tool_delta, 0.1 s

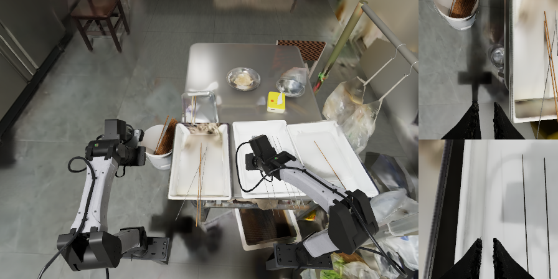R 182 831 439, -12 85 52, 99 9 8, 14. L -255 736 399, 16 90 40, 99 -15 -7, 18. Camera 951, 0 84 55, 100 0 0

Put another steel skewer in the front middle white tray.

R509463505494498507501 L500500500500500500499
